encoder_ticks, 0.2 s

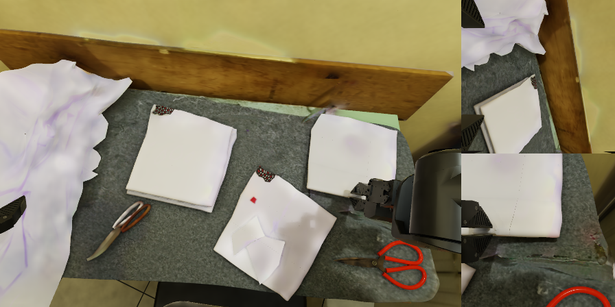R joints 39 -138 -19 -136 102 -46 9, 363 -283 63, 30 -3 -95, -95 9 -30, 9. L joints 38 26 81 -147 26 65 -74, 266 442 238, 73 -32 -60, -41 -91 0, 108. Camera 157 12 758, 38 4 -92, 11 -99 0
2492,482,1830,501,3210,1527,2153,9,2479,2348,2971,374,2343,2793,1205,108

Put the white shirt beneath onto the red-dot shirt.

2400,451,1772,519,3088,1480,2080,0,2479,2348,2971,374,2343,2793,1205,108
